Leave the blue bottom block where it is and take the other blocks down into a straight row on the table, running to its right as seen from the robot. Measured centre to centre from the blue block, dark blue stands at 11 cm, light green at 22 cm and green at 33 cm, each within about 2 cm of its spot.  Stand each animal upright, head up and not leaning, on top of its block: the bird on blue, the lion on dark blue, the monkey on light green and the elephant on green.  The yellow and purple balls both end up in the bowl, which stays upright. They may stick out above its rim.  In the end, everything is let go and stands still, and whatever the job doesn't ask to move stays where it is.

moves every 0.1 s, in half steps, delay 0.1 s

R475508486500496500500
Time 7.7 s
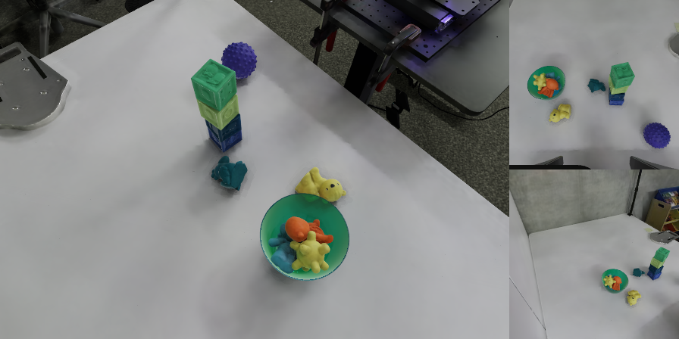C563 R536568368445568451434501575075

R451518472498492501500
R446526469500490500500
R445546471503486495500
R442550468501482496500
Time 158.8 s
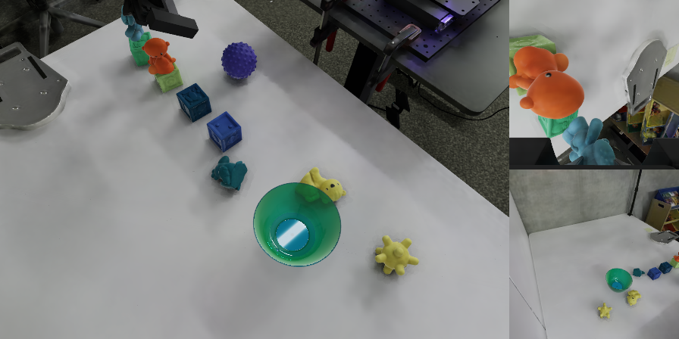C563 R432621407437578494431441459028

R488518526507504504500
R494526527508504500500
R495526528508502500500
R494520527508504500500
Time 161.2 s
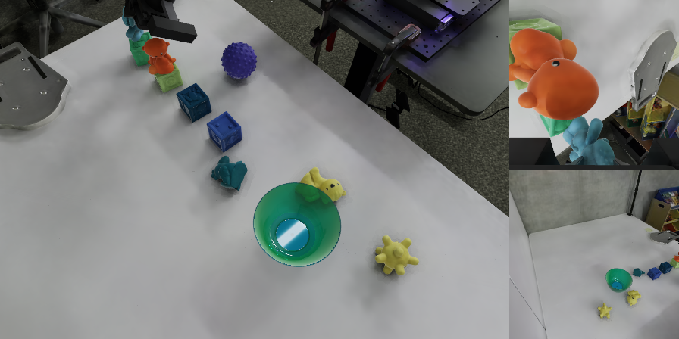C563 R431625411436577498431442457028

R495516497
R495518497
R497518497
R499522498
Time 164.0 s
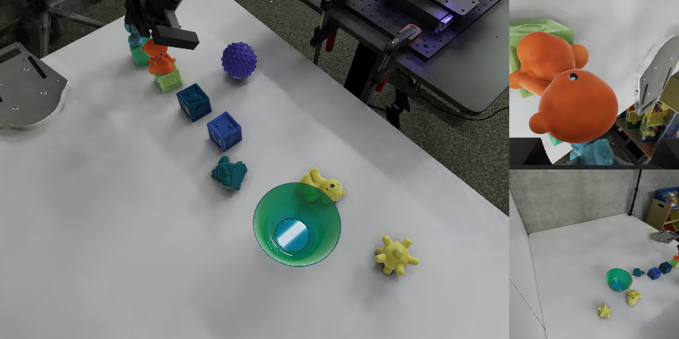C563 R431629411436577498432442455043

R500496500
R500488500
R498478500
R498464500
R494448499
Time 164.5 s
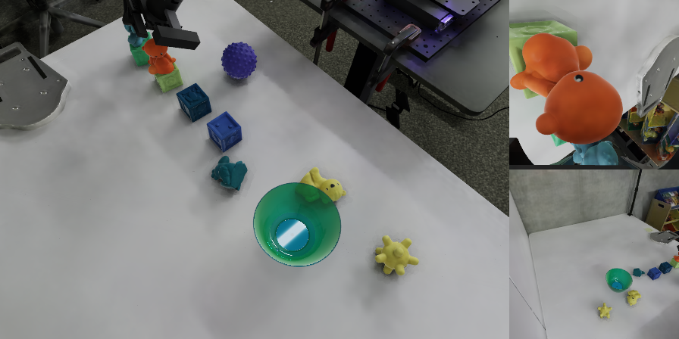C563 R432630411438579498431444454052

R488424497498500508500
R482402496497502512500
R478384497496502516500
R474370496495500519500
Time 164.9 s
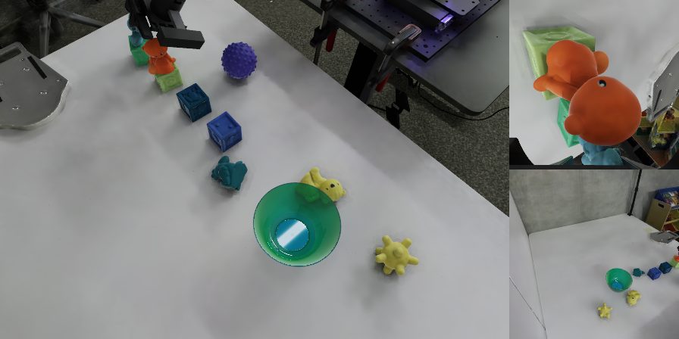C563 R434632411443582499428449454052

R473368494495500519500
R473366494495500521500
R468368495496502524500
R470378495497502522500
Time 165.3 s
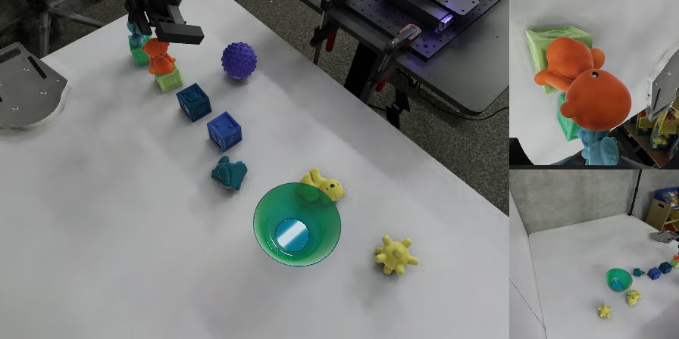C563 R434629411444583499427450454052

R472386495495502521500
R475392494495500521500
R477398494495500519500
R477398494495500519500
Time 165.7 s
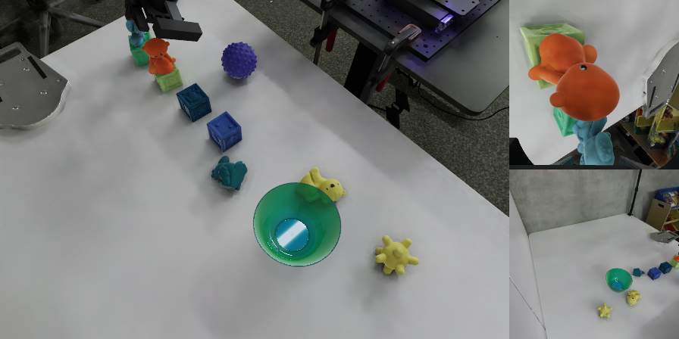C563 R434627411443582499427449454052

R478404497496502518500
R484426496497500514500
R492460498498500508500
hold
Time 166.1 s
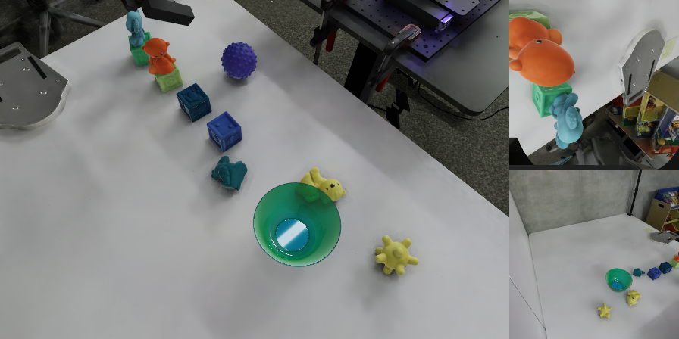C563 R430613411436577498432442455052

R502522500
R504526501
R504526501
R504526501
R504526501
R504524501
R504524501
R504524501
R504524501
R504524501
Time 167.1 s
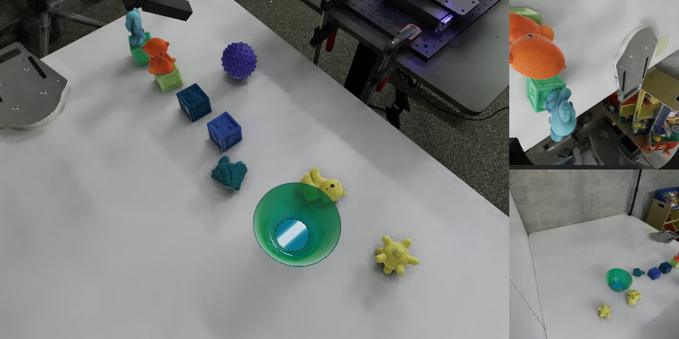C563 R430611410435576497433441455052

R504522501
R504518501
R502508500
hold
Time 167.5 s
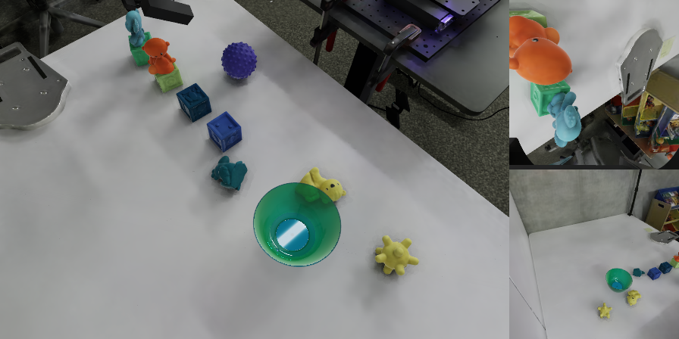C563 R430614411436577498432442455052

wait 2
R514486477500496498500
R526474453499492494500
R531464438499490494500
R532438419498486500500
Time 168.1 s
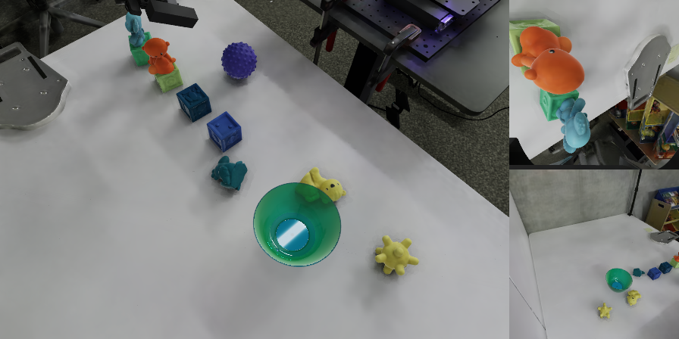C563 R433617408440580497430446453052

R532420415496486501500
R536406418495486503500
R518398441494490509500
R520396441493490511495
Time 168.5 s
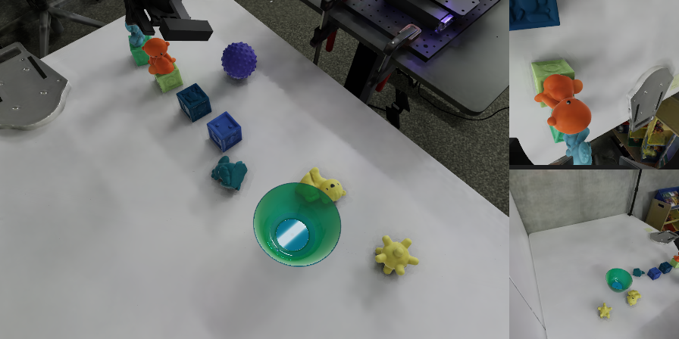C563 R440618396447585494430452447052

R527402437494490507495
R538408427495488503495
R527414437494490507490
R526410434492488508495
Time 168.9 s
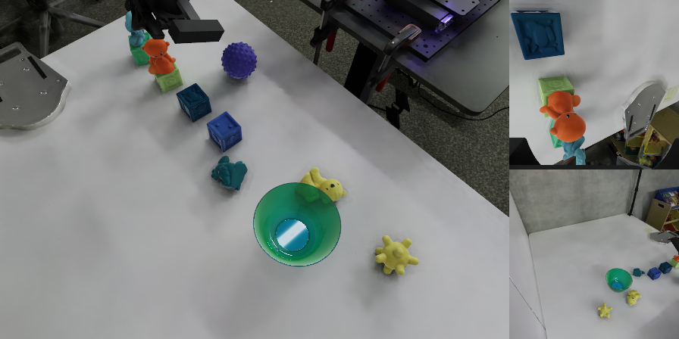C563 R446614387451587492431455444044

R534408436492488506492
R543410430493486504500
R532416442492488506500
R538422437493488504500
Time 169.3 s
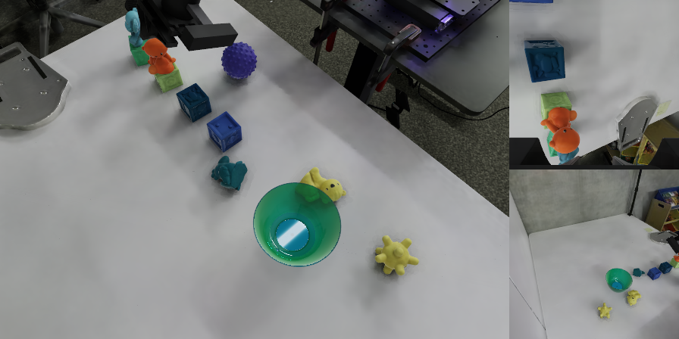C563 R451611377454588488433457439035

R546428437493488503500
R553428432494486501500
R540428444493488504500
R541428440493488504500
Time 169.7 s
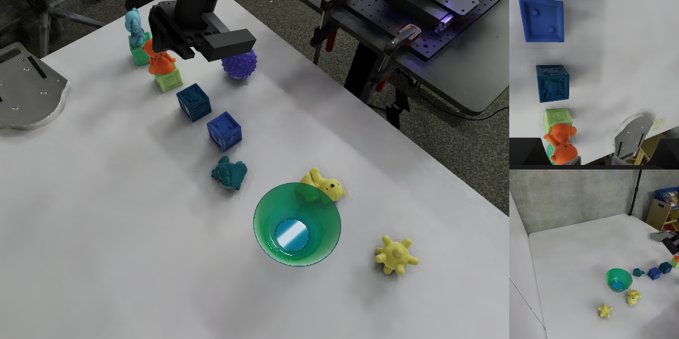C563 R458610368459590486435460435035

R547432441493488503500
R556434435494486501500
R542434444493488503500
R544436443491488502500
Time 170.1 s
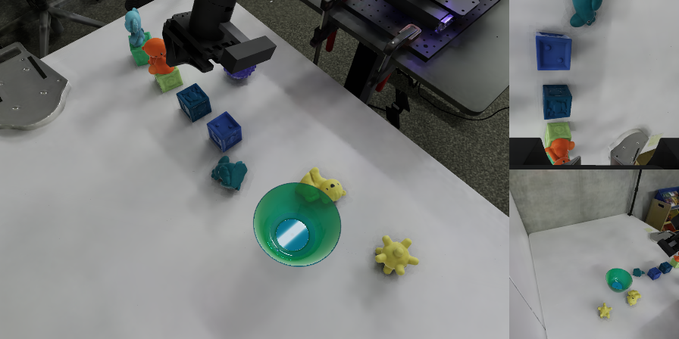C563 R466610359464592484438464430035

R546438443491488502500
R554440437491486502500
R545438447493488504500
R550444446493488503500
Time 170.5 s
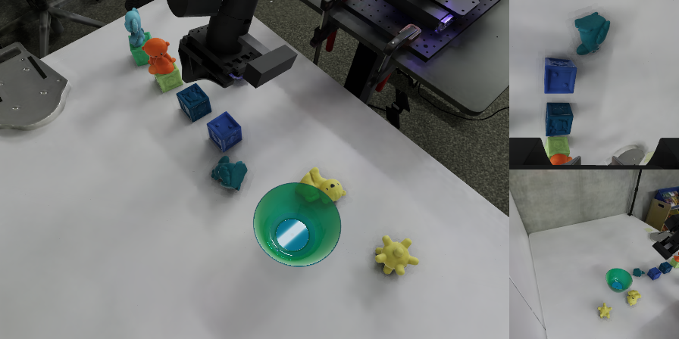C563 R474610351469593483442467426035

R554448447494488501500
R561454443494486499500
R548450452494488501500
R551452450492488500500
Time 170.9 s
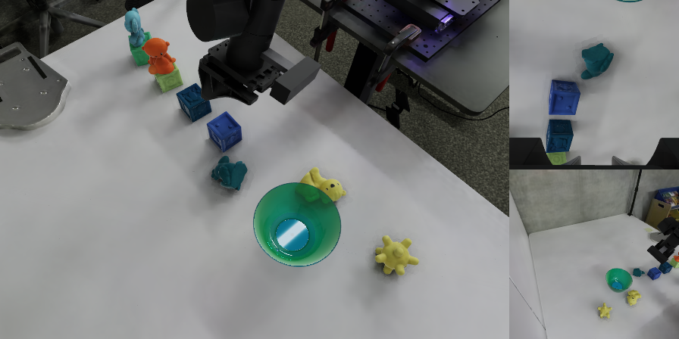C563 R482612343474595482446470422035

R553458451494488501500
R560464444494486499500
R548458454494488501500
R550464452494488499500
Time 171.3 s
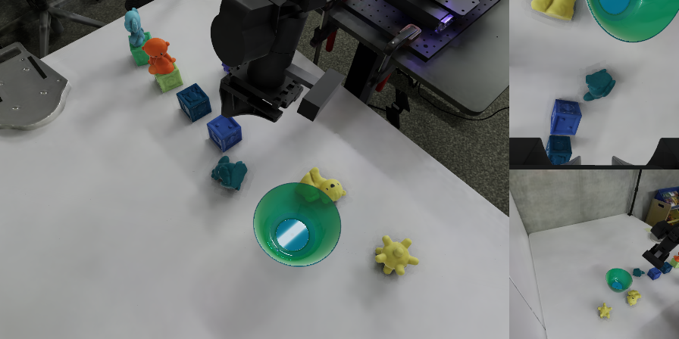C563 R491614336478596482450473418035

R554474455495488497500
R561484451497488497500
R551482459497490497500
R555490458497488497500
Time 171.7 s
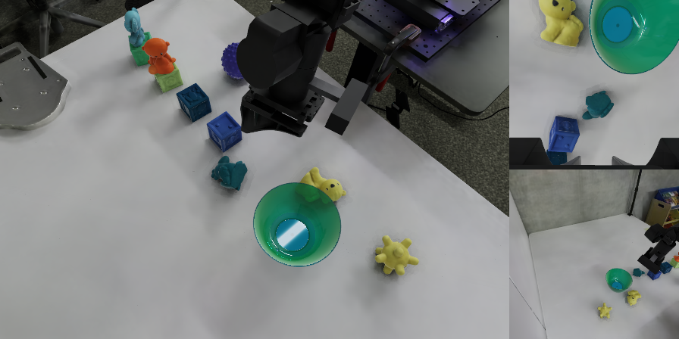C563 R499616329483597482455476414035

R557498458497488495500
R564510456499488494500
R549500460497490495500
R552512463499490496500
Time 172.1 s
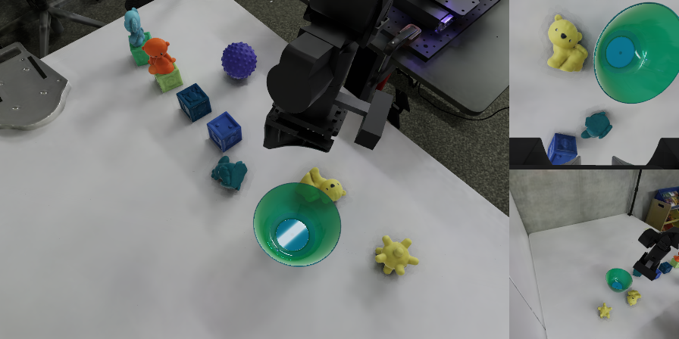C563 R508618323486597482460478411035

R548524470501490494500
R550532473504490493500
R548530472503490495500
R534520479501494496500
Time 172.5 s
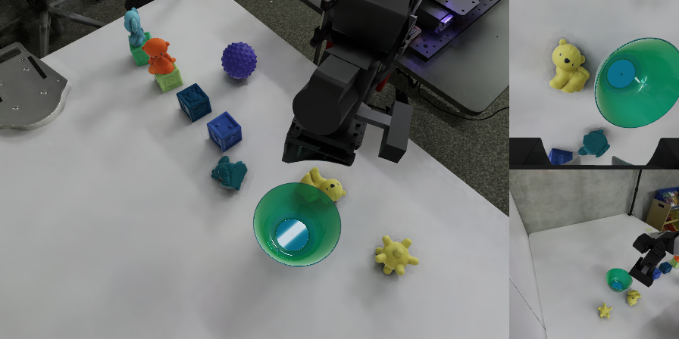C563 R515621319490598483464480409035

R527516482499496496500
R520514484499496498500
R520516484
R522516485500496498500
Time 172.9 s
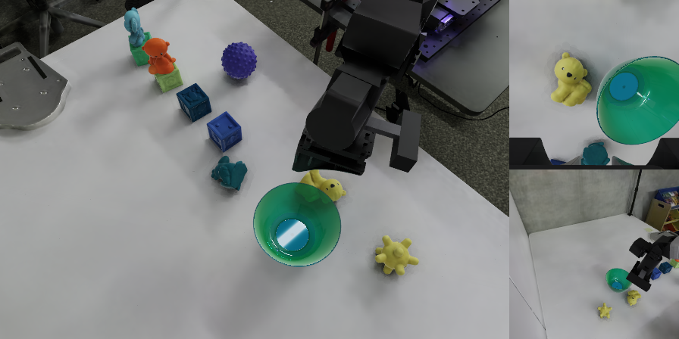C563 R519624317492598484466482408035

R522514487
R520512486499496498500
R517510488499496498500
R517510488
